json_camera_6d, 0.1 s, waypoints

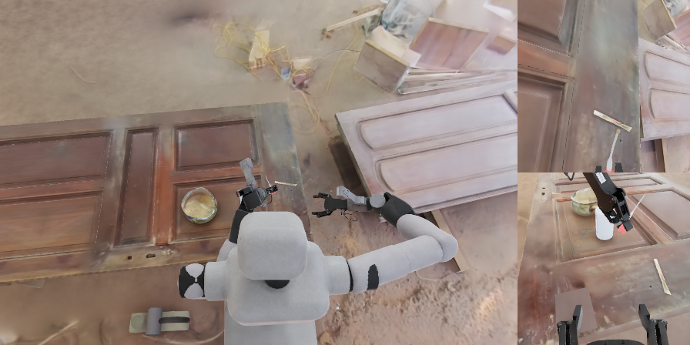R 247 141 1360, -90 7 44, 17 -87 47, 70. L 62 78 1385, 39 -5 92, 83 -41 -37, 17. Camera 1359, -1 -47 -88
{"right": {"position": [0.247, 0.141, 1.360], "rotation": [-0.409, -0.494, -0.767, 0.165, -0.867, 0.470], "gripper": 0.070}, "left": {"position": [0.062, 0.078, 1.385], "rotation": [-0.397, -0.910, 0.119, 0.831, -0.411, -0.375], "gripper": 0.017}}

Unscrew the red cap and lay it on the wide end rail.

{"right": {"position": [0.258, 0.141, 1.357], "rotation": [-0.412, -0.492, -0.767, 0.163, -0.868, 0.469], "gripper": 0.070}, "left": {"position": [0.123, 0.103, 1.410], "rotation": [-0.550, -0.741, 0.386, 0.676, -0.666, -0.315], "gripper": 0.000}}
